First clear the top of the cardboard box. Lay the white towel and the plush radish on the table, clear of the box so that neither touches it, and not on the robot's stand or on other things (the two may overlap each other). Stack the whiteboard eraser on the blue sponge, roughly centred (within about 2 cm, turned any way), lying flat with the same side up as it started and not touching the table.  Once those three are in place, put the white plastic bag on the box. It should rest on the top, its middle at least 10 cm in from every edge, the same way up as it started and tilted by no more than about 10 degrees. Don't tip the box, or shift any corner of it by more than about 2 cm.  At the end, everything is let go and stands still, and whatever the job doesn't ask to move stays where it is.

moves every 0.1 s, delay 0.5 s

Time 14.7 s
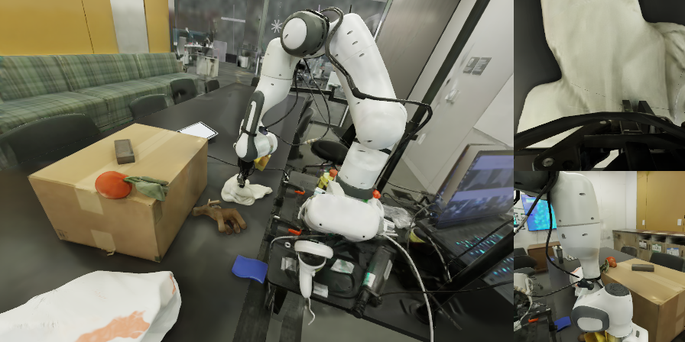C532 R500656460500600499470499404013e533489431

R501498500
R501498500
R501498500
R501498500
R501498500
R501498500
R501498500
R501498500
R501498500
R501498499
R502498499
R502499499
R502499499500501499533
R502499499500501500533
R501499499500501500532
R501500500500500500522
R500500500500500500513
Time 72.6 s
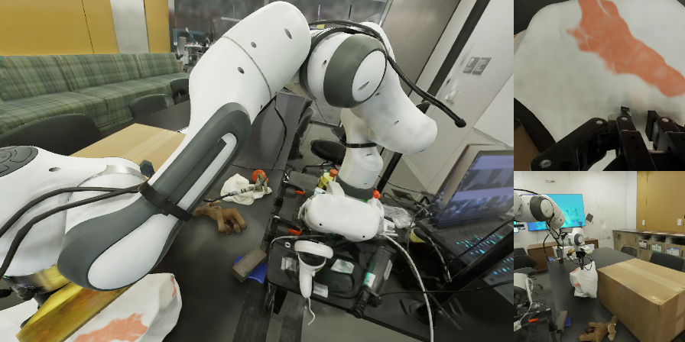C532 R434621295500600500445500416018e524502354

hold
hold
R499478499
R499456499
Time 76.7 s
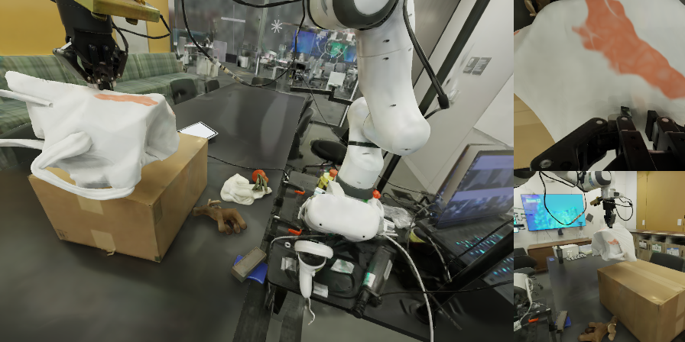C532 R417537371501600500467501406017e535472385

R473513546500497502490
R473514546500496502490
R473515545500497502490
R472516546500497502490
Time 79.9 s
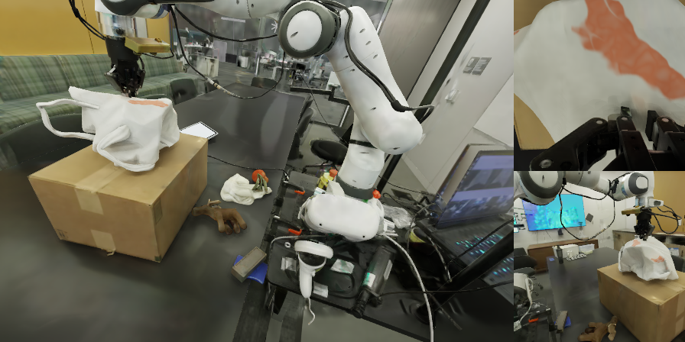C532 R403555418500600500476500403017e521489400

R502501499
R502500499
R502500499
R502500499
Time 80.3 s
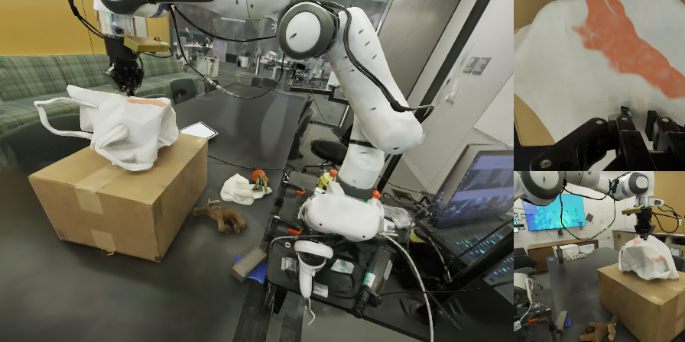C532 R402554418499600500476500403017e521489400

R502500499
R502500499
R502500499
R502500499
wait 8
R501499500500500500538
R501499500500500500538
R501499500500500500537
R501499500500500500528
R501499500500500500518
R501499500500500500509
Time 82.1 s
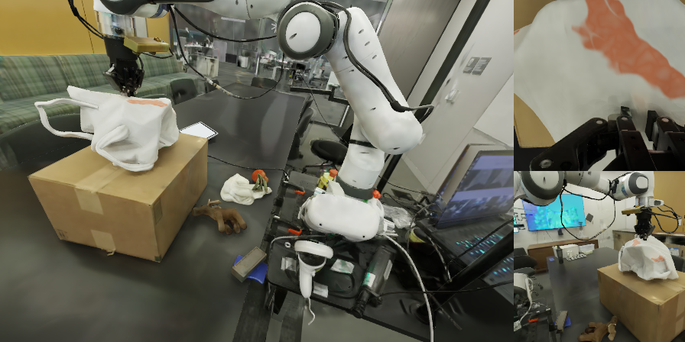C532 R402555418500600500476500403018e521489400

hold
hold
R504477499500500500532
R507456498500500500532
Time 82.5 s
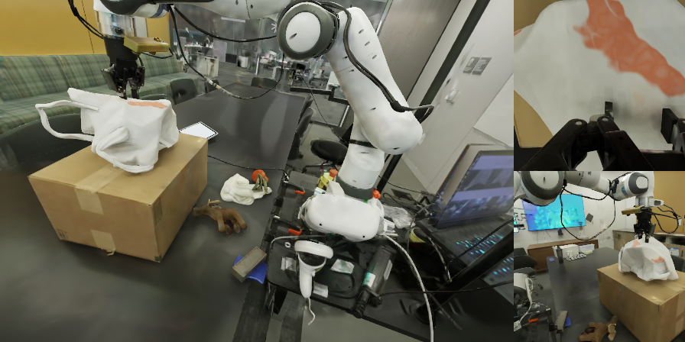C532 R402555418500600500476500403055e521489400

R516444495500500500529
R522441493500500500520
R524454493500500500510
R523468493
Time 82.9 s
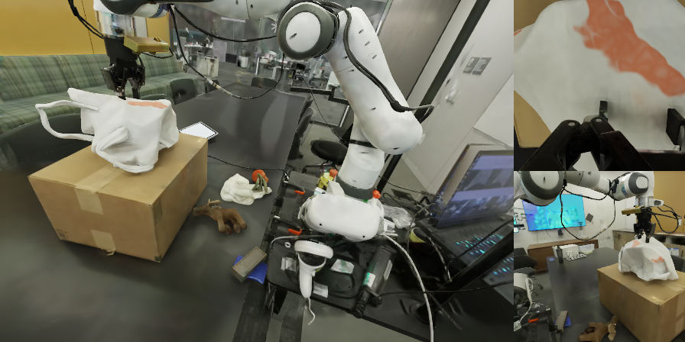C532 R403554418500600500476500403058e522488400

R516486495
R510498497
R506505499
R503507499
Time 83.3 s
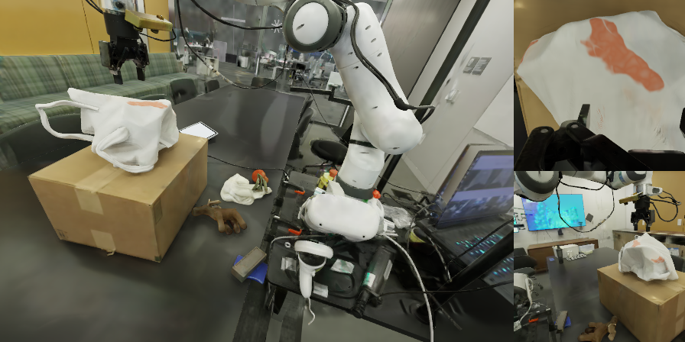C532 R407537416500600499476499403087e525484400

R501505500
R500503500
hold
hold
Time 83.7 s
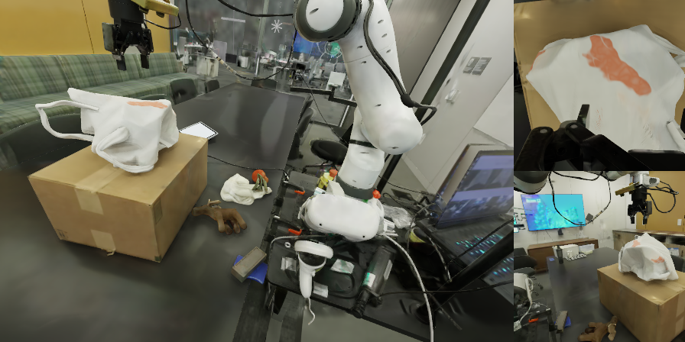C532 R411532415500600499477499403087e529479399

R498500501
R498500502
R498500503
R499500503
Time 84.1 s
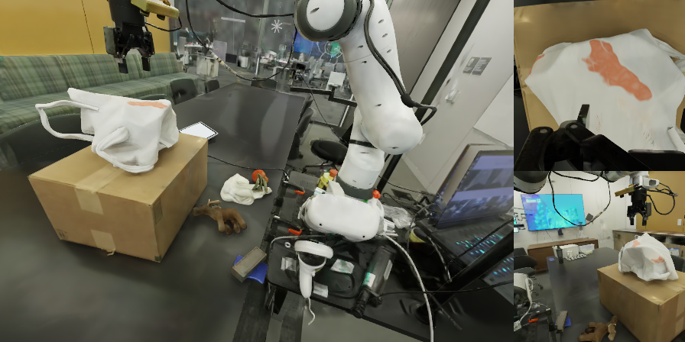C532 R412533415501600499477499403087e529479399

R499500502
hold
hold
hold
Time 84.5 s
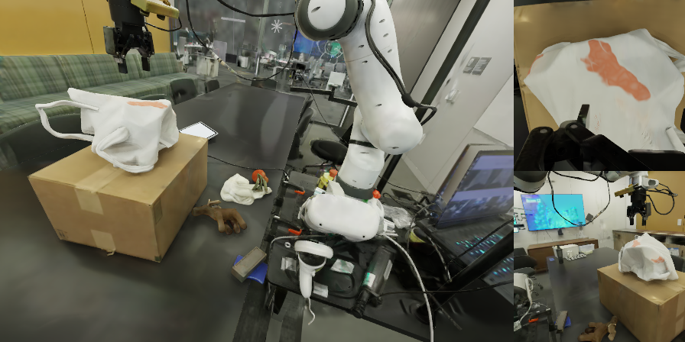C532 R412533414501600499477499403087e529478399

hold
hold
hold
hold
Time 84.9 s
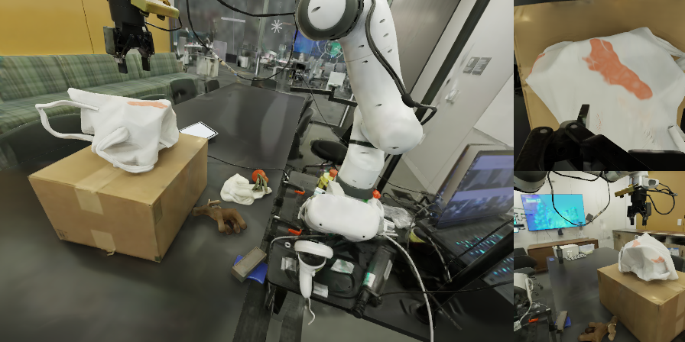C532 R412533415500600500476500403087e529478399

hold
hold
hold
hold
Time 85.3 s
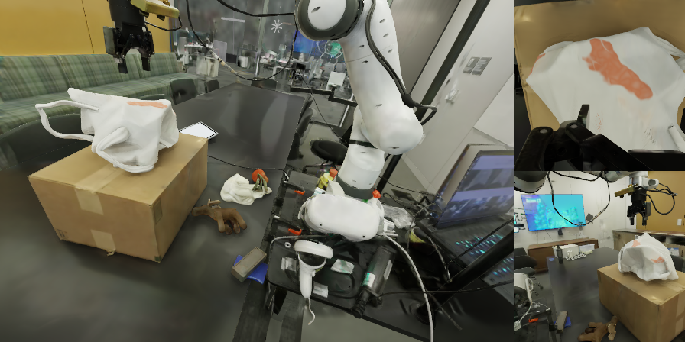C532 R412533415500600500476500403087e529478399

hold
hold
hold
hold
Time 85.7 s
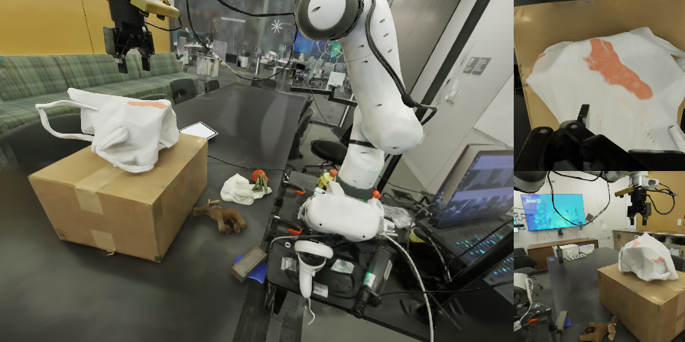C532 R412533415500600500476500403087e529478399

hold
hold
hold
hold
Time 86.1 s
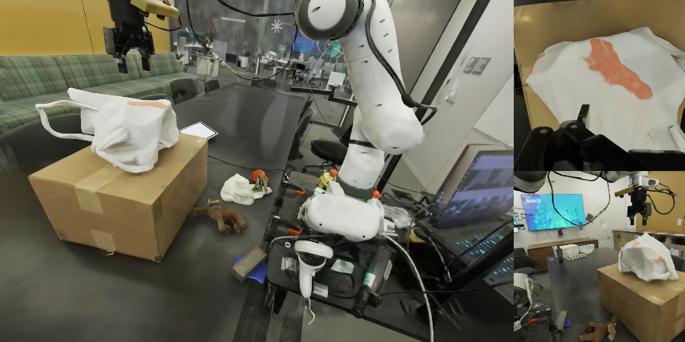C532 R412533415500600500476500403087e529478399

done
